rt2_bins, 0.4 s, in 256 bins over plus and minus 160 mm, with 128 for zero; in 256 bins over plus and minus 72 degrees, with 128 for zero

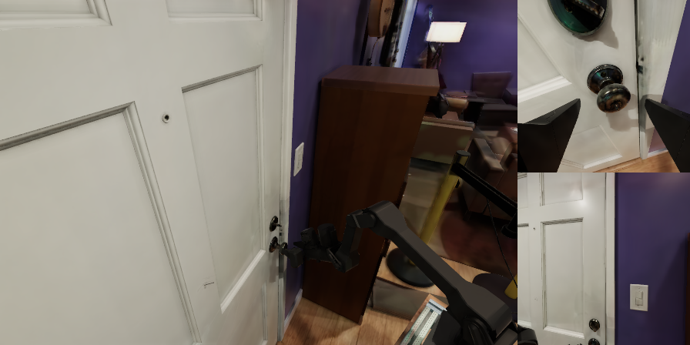R 546 -87 -161, 91 15 -38, 4 -96 -27, 76. Camera 125 483 612, 61 -60 -52, -71 -70 -3

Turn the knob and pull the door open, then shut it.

0 147 132 114 129 130 128 62
